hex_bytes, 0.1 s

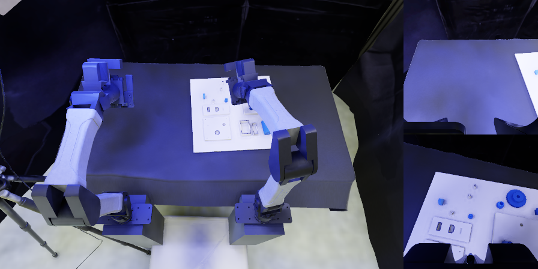R 134 786 568, -15 78 61, 97 -1 25, 9. L -277 690 500, 0 67 74, 100 2 -2, 73. Camera 917, 0 88 47, 100 0 0

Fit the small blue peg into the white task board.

7A17748178267EE7D8FFF80080080080080080001E
